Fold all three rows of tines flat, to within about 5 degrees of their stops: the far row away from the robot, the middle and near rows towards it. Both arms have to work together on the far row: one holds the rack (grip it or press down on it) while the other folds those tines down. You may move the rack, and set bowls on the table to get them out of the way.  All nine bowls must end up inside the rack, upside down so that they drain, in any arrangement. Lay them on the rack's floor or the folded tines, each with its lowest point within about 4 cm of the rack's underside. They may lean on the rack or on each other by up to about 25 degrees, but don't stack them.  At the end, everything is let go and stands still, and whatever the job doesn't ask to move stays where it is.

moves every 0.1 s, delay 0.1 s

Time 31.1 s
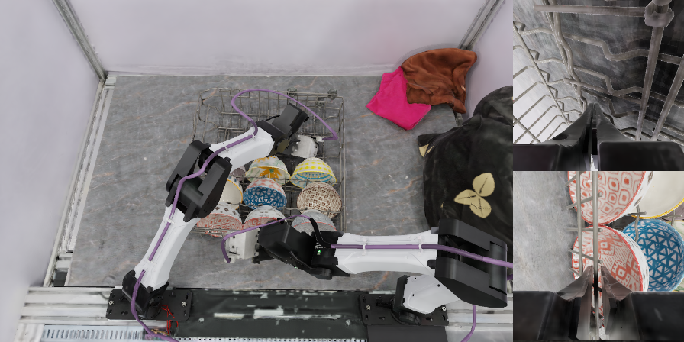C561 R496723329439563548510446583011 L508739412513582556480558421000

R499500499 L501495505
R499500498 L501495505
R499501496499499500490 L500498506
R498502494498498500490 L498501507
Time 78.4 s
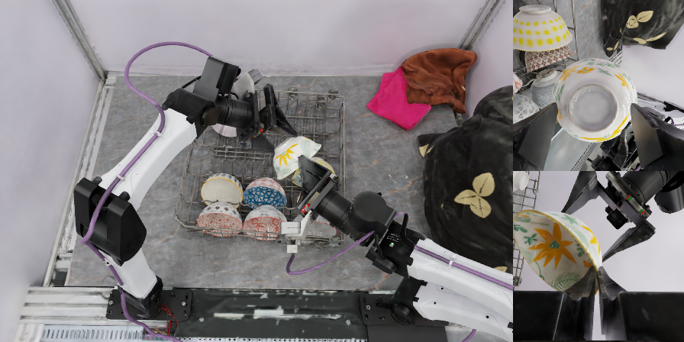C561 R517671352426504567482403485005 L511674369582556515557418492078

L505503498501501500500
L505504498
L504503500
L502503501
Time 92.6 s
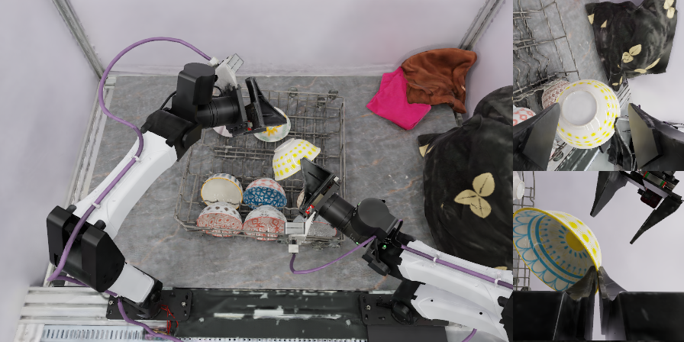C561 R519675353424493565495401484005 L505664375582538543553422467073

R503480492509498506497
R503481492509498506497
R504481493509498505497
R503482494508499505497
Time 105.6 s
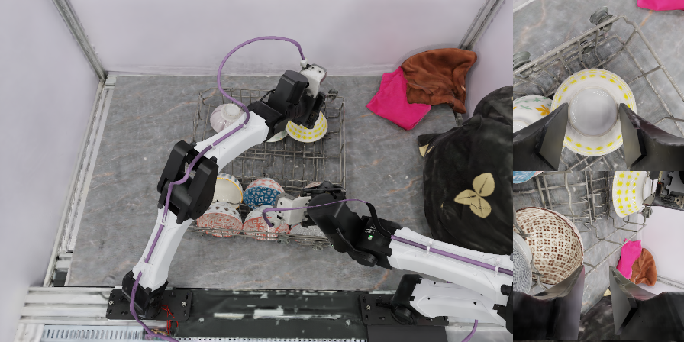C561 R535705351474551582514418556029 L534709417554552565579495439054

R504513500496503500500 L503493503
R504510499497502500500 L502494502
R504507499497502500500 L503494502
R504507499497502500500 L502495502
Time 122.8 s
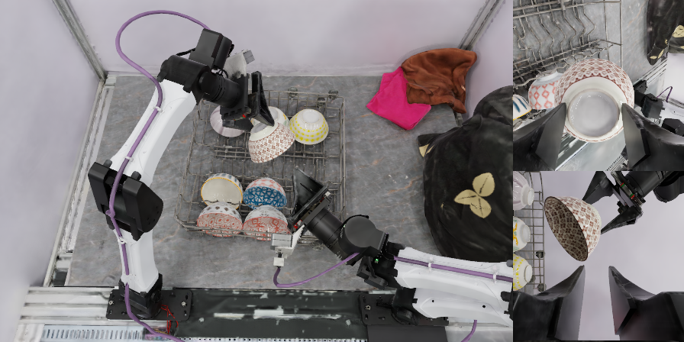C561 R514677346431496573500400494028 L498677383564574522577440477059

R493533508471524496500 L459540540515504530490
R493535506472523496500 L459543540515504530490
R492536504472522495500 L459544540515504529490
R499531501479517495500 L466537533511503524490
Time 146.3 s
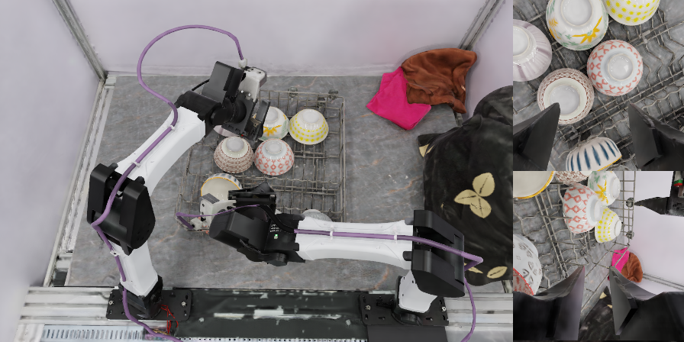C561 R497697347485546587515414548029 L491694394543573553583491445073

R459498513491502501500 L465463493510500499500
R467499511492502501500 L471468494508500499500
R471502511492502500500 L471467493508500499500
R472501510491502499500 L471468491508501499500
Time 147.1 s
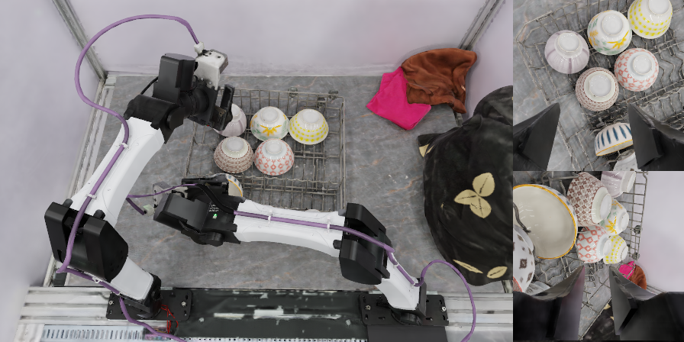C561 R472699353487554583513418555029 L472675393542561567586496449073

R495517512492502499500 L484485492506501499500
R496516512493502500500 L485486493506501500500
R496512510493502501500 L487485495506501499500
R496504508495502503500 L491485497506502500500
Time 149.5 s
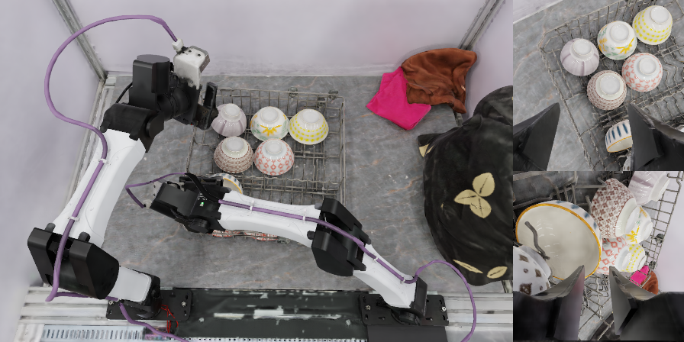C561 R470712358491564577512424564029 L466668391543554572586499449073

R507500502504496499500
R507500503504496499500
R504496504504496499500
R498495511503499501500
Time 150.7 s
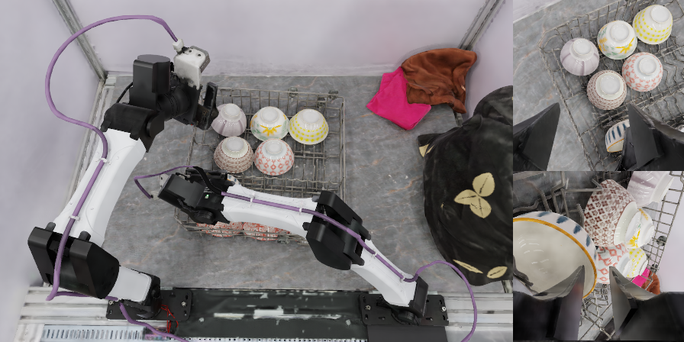C561 R472717366493562578513423562029 L466669391543554572586499449073

R497503505503499498471
R498504504504499497482
R498503504505499496500
R498499503510500496500
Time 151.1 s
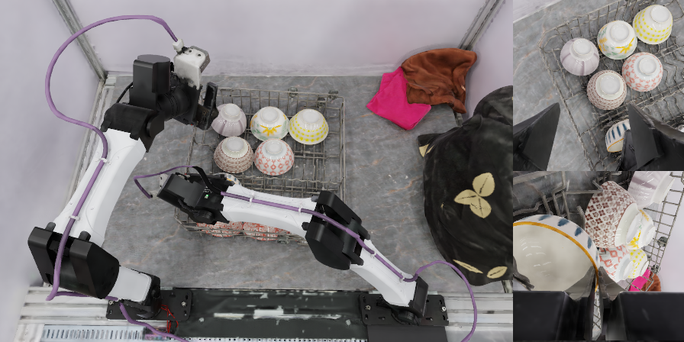C561 R471717366493562578514423563005 L466669391543554572586499449073

R499496502514500496500
R500490501520501496496
R500484500524501496497
R501475499523501497497
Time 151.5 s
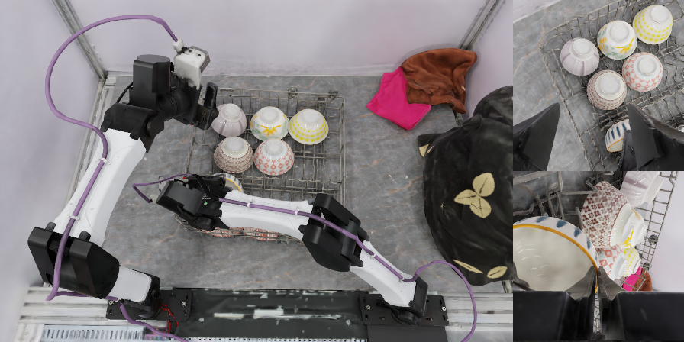C561 R471717366494554584510417555004 L466669391543554572586499449073

R502467498523501498497
R502456499521501499497 L501500499
R503444500519502500497 L502500499499501499500
R505432501517503501497 L509499496496502496500
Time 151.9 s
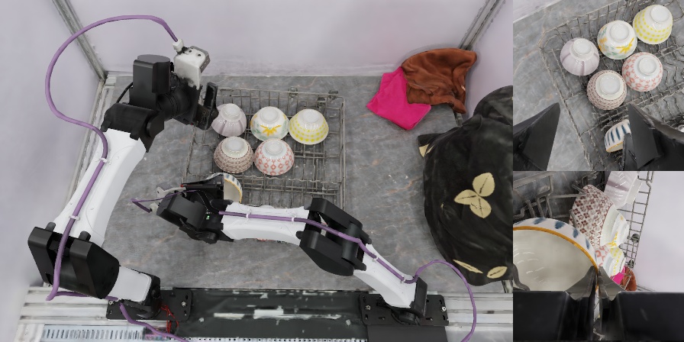C561 R470716365493543590506410543004 L466669391543554572586499449073

R508420503515505501497 L515499494493504493500
R509427503512505503497 L515498494493504493500
R507432502510505504497 L513495493493504493500
R516435498512500503497 L519489490492505490500
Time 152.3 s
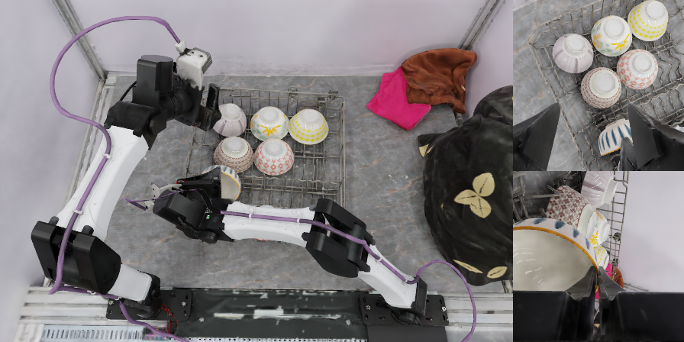C561 R469706366493536593505407536004 L467672391546557568585494448073

R524435496514496501497 L526486487489507487500
R535436493519490502497 L532487484486508484500
R538435492522485505497 L535490481484510483500
R536437493525482508497 L537492478482510482500
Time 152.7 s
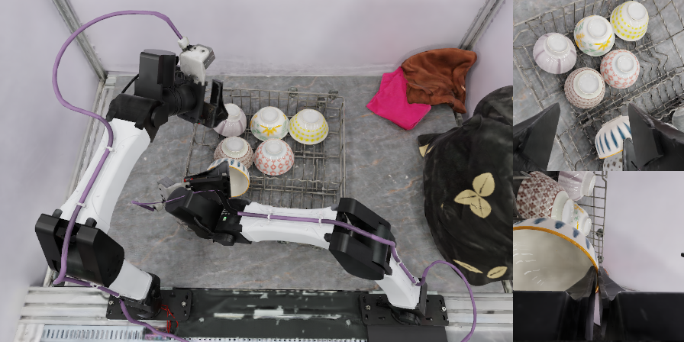C561 R477696364487529595499404529004 L473671390554558562582482446073

R530440494525479509497 L538490478482511482500
R526441493525477510497 L538488478482511482500
R528442494525476510497 L538487477482511481500
R531444493526475511497 L537487477482511481500
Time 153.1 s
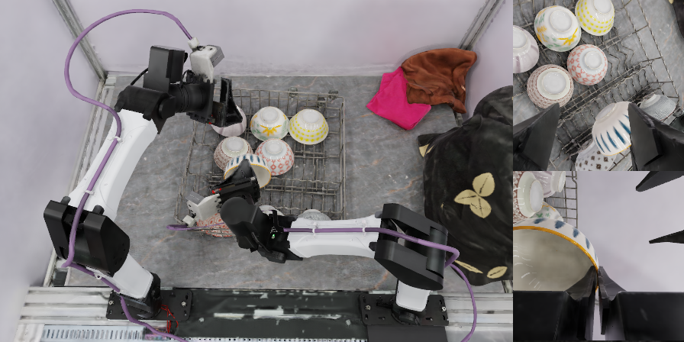C561 R489688361468514594495401513004 L482672387566558548574462444073

R532445490526474511497 L537486476482511481500
R533451487527473511497 L537485477482511481500
R534456484527473510497 L537484477483511481500
R532459482527473510497 L536482479484511482500
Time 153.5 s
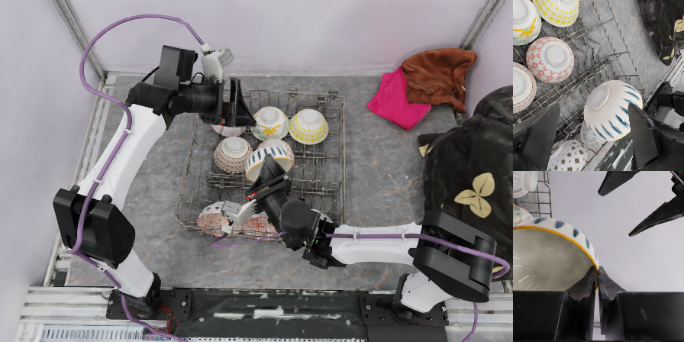C561 R502682361450498586497400496004 L490673382577554533563442448073

R527461481526474510497 L533481482486510482500
R519460480524476510497 L528481485489509484500
R514461479522478510497 L524481487491508486500
R511462478520480509497 L521482487492507488500
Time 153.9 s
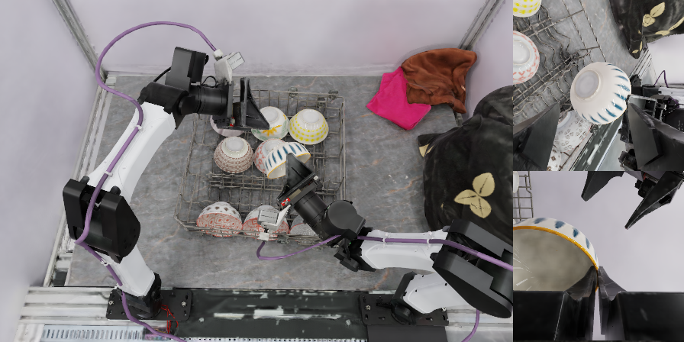C561 R512680360435486575501402483004 L498672379586547521551428453073

R511465479519483508497 L519486488492507489500
R510467480517486508497 L517488489493506491500
R509469481516488507497 L514490490493506492500
R509471483515489507497 L512492490494505493500
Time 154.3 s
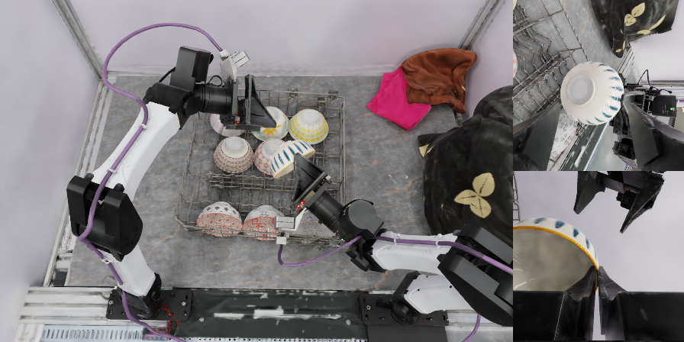C561 R516678358427479565506403476004 L502670378590541516544422456073

R509472484514491507497 L512493489494506493500
R509473485513492507497 L513494488494506493500
R507474484512493506497 L513495488493506493500
R506475485511494506497 L511496489494505495500
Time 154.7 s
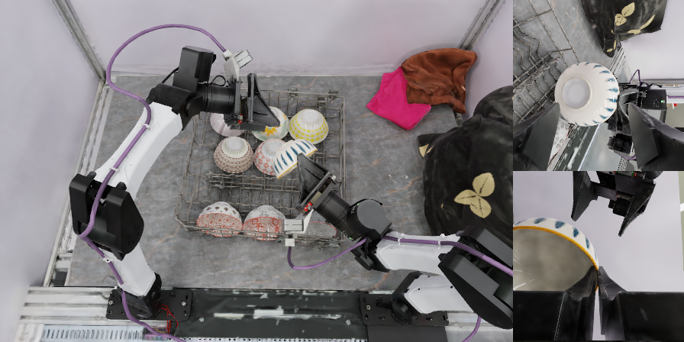C561 R517677357423476560508404472004 L505669377592538512539418458073

R506476487511496507497 L508497491495505496500
R505477488510497507497 L505497492496504497500
R505480490509498506497 L504497492497504497500
R505482491508498505497 L504497492497504498500
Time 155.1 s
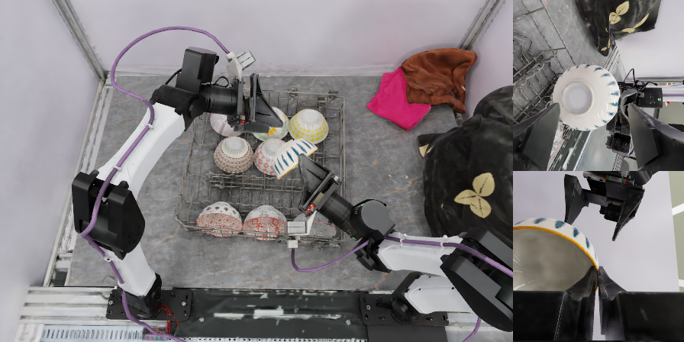C561 R517675356422473557510405470004 L506669376593536510537416460073

R504484492507498505497 L503497492498504498500
R504485494506499504497 L503498493498503498500
R503487495505500504497 L502498494
R503490497504500503497 L501499496
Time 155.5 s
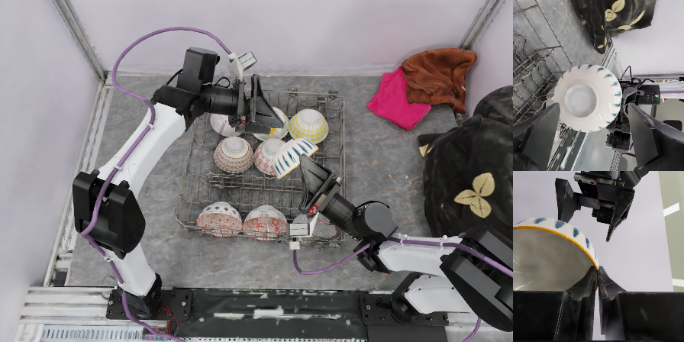C561 R518673355422469554514407466004 L507668375594534508534415460073

R502494499
R501498500
hold
R499504501
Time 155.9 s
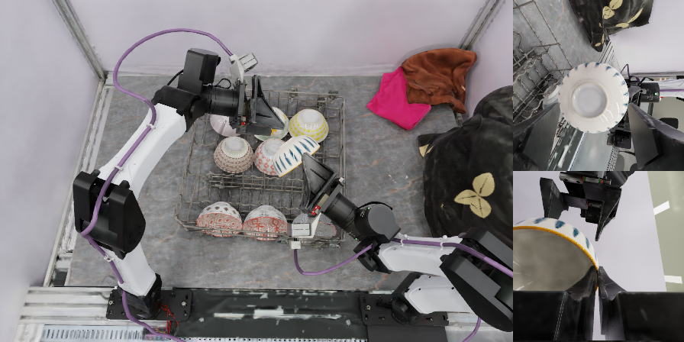C561 R518670354423465552517409463004 L507668374594534506534414461073

R499504501 L499498501
R499504501 L499498501
R499504501 L500498501
R499504502 L499498501
R499504501 L500498501
R499503501 L500498500
R500503501 L499498500
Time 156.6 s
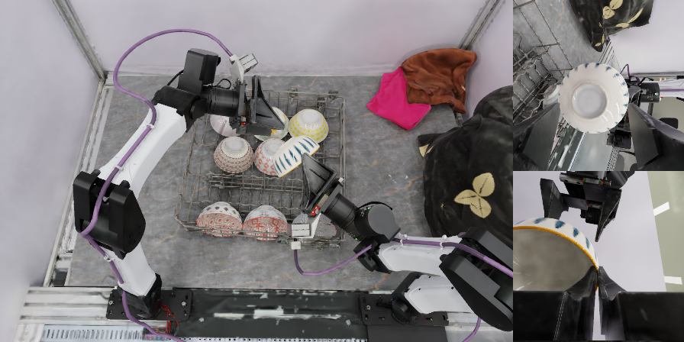C561 R518670354422465552516409463004 L507669374594534506534414461073

R500502501 L499498500
R500502501
R500502501 L502503500494500501500
R500502501 L505508500489501502500
L505509500489501502500
L507511499488502502500
L507511496488503502500
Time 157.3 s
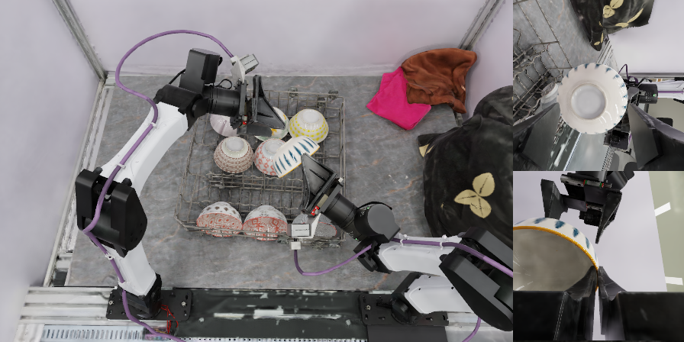C561 R518670354422466552516408463004 L508670374593535505535413465073

L508508495489503501500
L508507495490503501500
L508506494491503501500
L508506494493504501500
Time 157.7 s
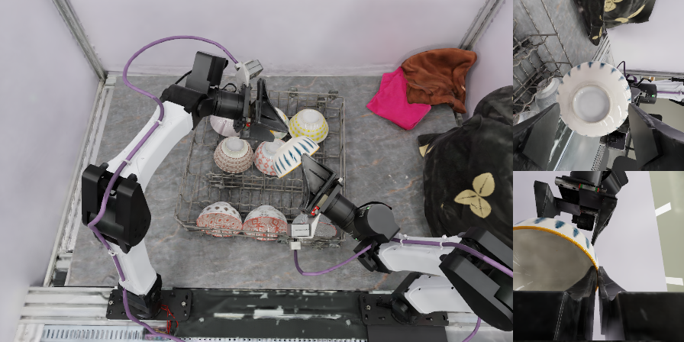C561 R518671354422466553516408464004 L510673373593537501536411472073

L507504495494503501500
L505502497495503500500
L503501498496502500500
L502501499497502500500
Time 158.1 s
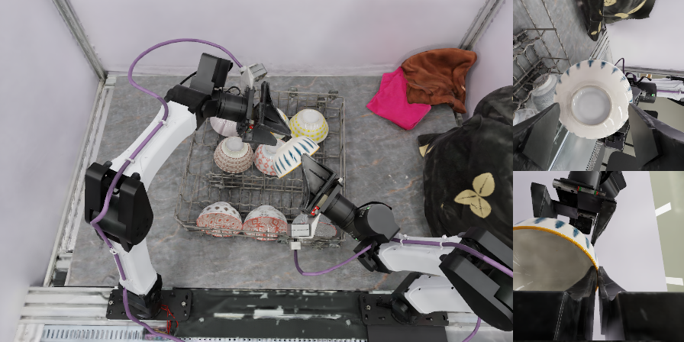C561 R518671354422466553516408464004 L511674372593538498536410474073

L502501500497501500500
L502501500497501500500
L502501500497501500500
hold
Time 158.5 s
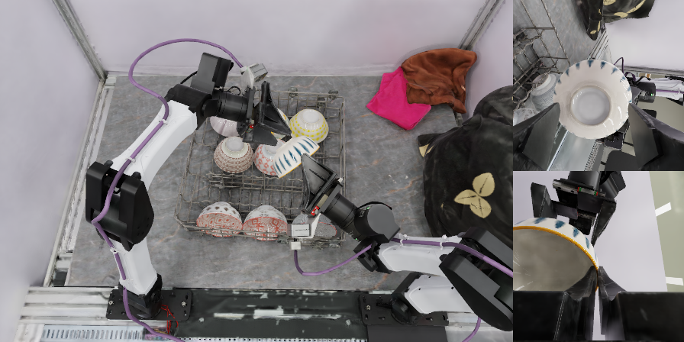C561 R518671354422466553516408464004 L511674372593538497536410475073

hold
hold
hold
hold
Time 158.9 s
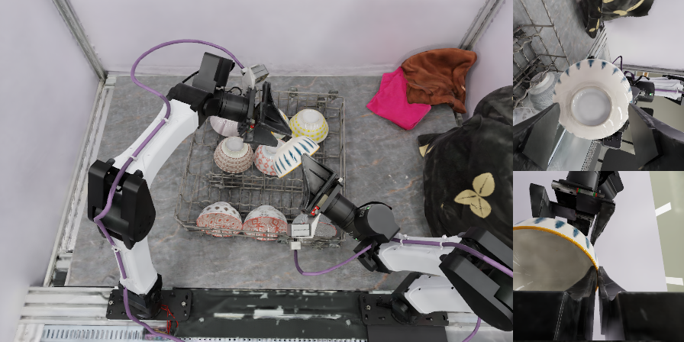C561 R518671354422466553516408464004 L511674372593538496536410477073

hold
L502501500500502500500
L504503499499503500500
L505505498499504500500
L505509495499504501500
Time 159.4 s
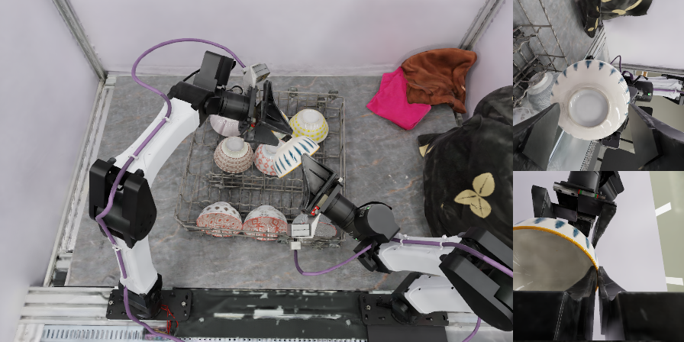C561 R518671354422466553516408464004 L512674372593537494535409477073

L504508494499503501500
L503505495
L503504495
L501504497
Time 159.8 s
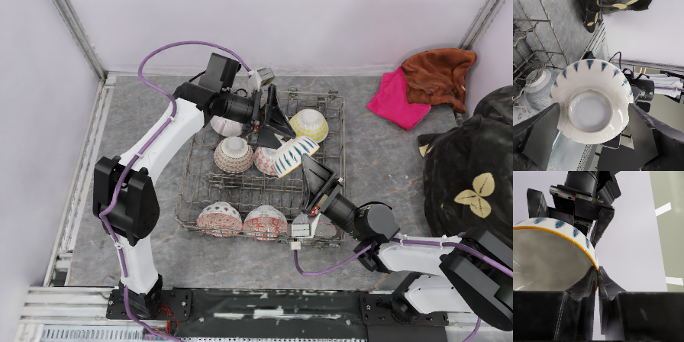C561 R518671354422466553516408464004 L514676370592538491535409478073

L501504498
L500504499501501500483
L499504499501501500483
L499504499501501500487
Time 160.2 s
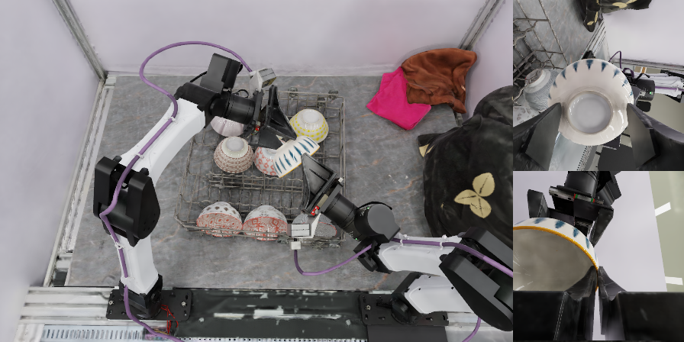C561 R518670354422465553516408463004 L514676370592538491535409478064

R498502500 L500503498
R498502500 L500503498
R498502500 L500503498
R498502500 L500503498500501500488
R498501500 L500503498500501500489
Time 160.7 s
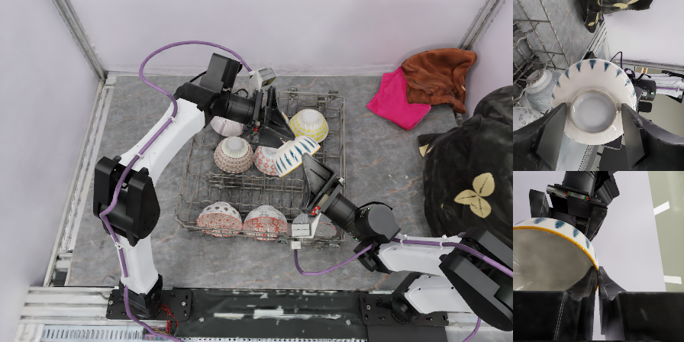C561 R519670354423465553516409463004 L514676370592538491535409477057

L500503498499501500491
L500503497499501500494
L500503497499501500494
L500503497499501500494
L500502497499501500460
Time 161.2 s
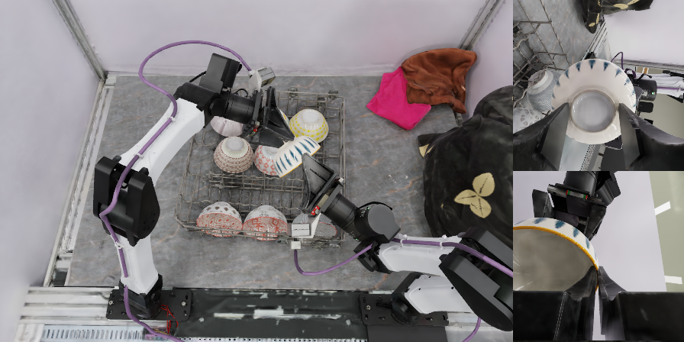C561 R519670354423466553515408463004 L514676371592538492535409476053

L500502497
L501501497
L501501497
L501501497
L501501497
L501501497
L501501497
L501501497
L501501497
L501501497
L501501497
L501500497
L501500497
L501500497
L501500497
L501500497
L501500497
L501500497
L501500497
R500499501500500500525 L501500497
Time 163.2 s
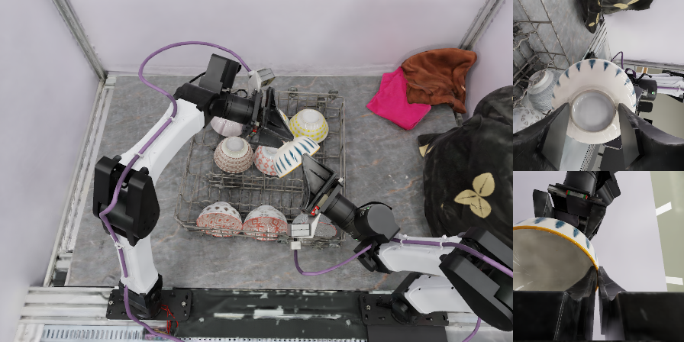C561 R518671354422466553515408463004 L514676371592538492535409476052

R500499501500500500525 L501500497
R500499500500500500522 L501500498499500501460
R501504499 L497496506501498499460
R501504499 L496496509501497499460
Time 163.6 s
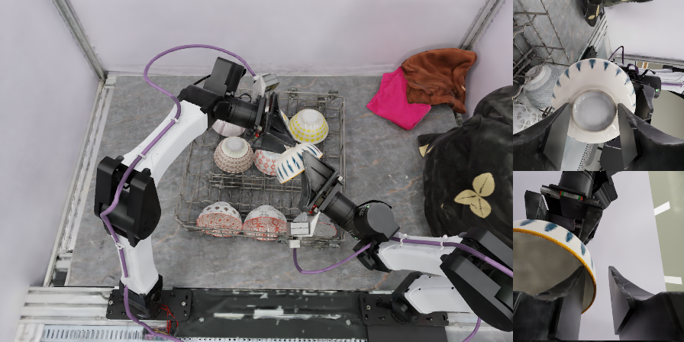C561 R518669354423465553516408463028 L515678367591539488535409477050

R501504499 L496496509501497499490
R501504499 L497496508
R501504498 L498496507
R503504498 L498496507
R511509491 L495495509
R520513485 L493493510
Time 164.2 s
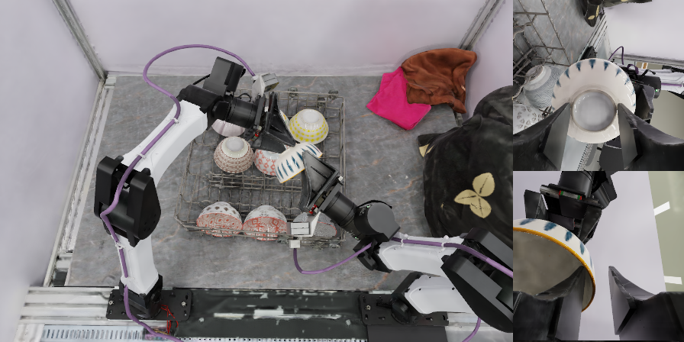C561 R518669354423465553516409463028 L515678368592538488535409477050

R530519485496501502500 L491494513505499502490
R534521488493502505500 L493494515508500504490
R531519500487504511500 L502498514515501509490
R527518509483505516500 L509506512520501513490
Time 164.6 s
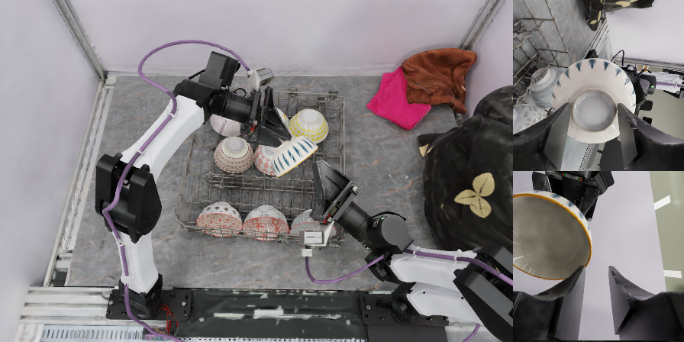C561 R527673350425465555517408464028 L513677372591539491536410476050

R525515517480506520500 L516514510524500517490
R528518522477508521500 L520518509526501519490
R530520523476509522500 L522519509527501520490
R531519522476510522500 L521518514529500520490
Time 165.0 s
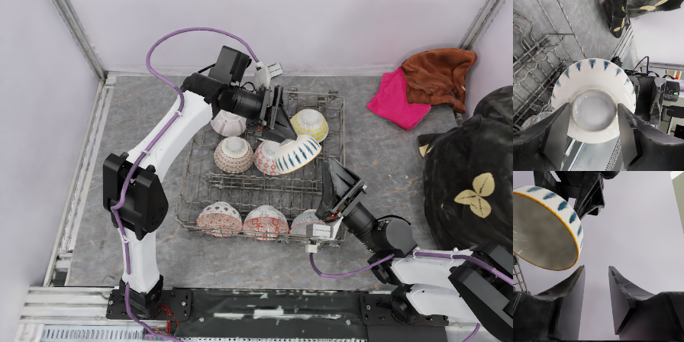C561 R533675353434462564530408477028 L517679374586551498546421459050

R530521522475510522500 L518517518530498520490
R530523522475509522500 L517516519531498520490
R529524523474509522500 L518514521531498520490
R527526525473509522500 L519511523532498520490
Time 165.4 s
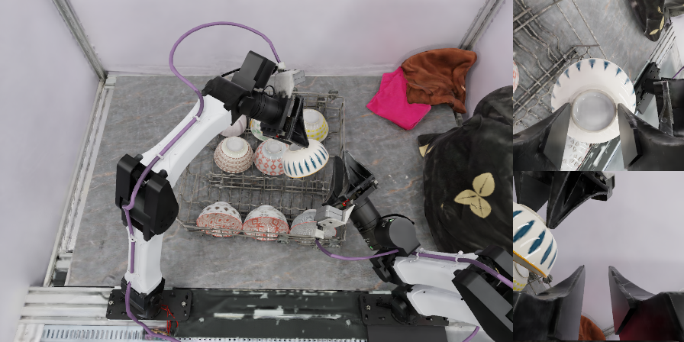C561 R541677358448462576548413490028 L523686375576565509557441443050

R525527525473509521500 L519510524533498519490
R524524526474509522500 L518508525533498519490
R524524526474509522500 L518507527534498518490
R523525525474508522500 L520505530536498518490
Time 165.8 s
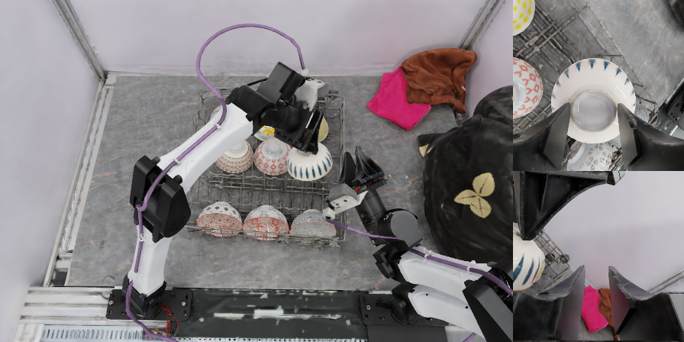C561 R548681364462469587565424501028 L529693376564574522564466431050

R522525524474508521500 L523510532535498516490
R521524522475507520500 L525514533534497514490
R515523517479505516500 L521508531528497509490
R515524517478505516500 L514508528523496506490
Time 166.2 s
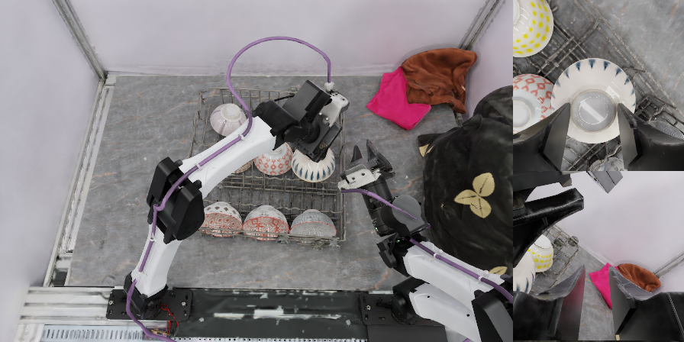C561 R555683370475480595579439508028 L536701379552577537565492424050

R516525517477506518500 L508509524519496504490
R519522520476507520500 L505504519516497502490
R520521520476507522500 L503499517513497502490
R519524519476506522500 L504493514512498501490
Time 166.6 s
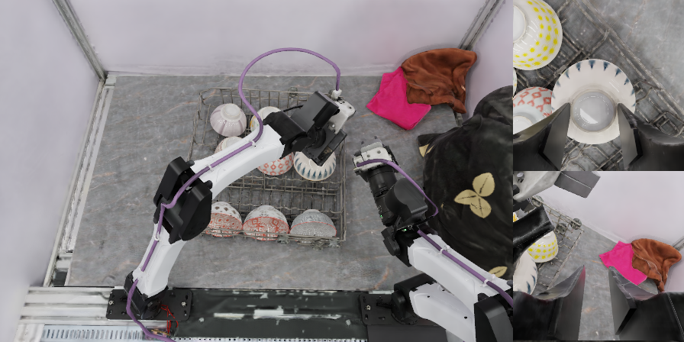C561 R562686375485493599589455511028 L538707382549575544565501424050

R517527519475506522500 L505489514511497500490
R515530518474505522500 L505488514511497500490
R514529518474504523500 L505488514511497500490
R514527517474504524500 L504489514511497500490
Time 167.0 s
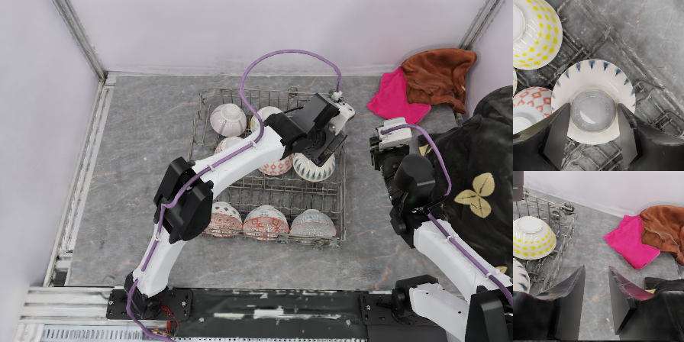C561 R569689381495509599597476508028 L538707382549575544565503424050

R513526516475504523500 L504489514510497499490
R506524509480502518500 L503489515508497498490
R503524507481502518500 L503490514507497497490
R502523506482502517500 L503490513505498496490
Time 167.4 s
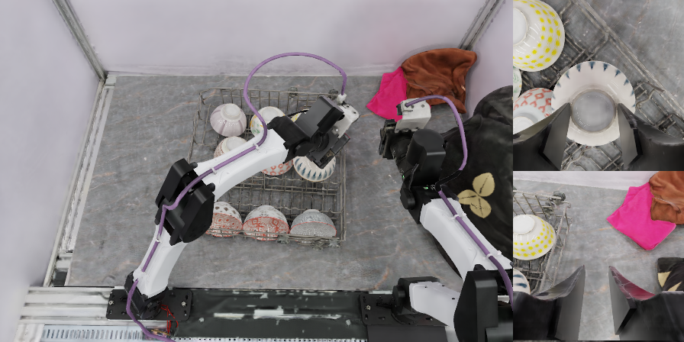C561 R575693386498526597600496503028 L539707382547574547564508424050

R503518508483502516500 L502491511505498497490
R500517507484503516500 L499496505
R495517504484503516500 L494505494496500503490
R492518503484503516500 L492510489493501504490
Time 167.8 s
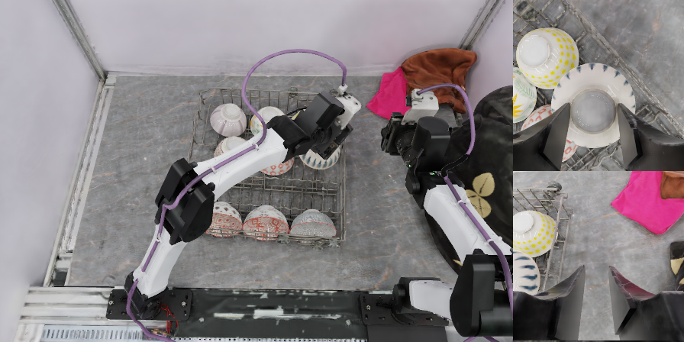C561 R577696389498538593600509499028 L542702388550566556567511427050

R493516502487502512500 L493510488493502504490
R494515502487502512500 L493509488493502504490
R494515502487503512500 L494508490494501503490
R494513503487503512500 L496505492495501502490
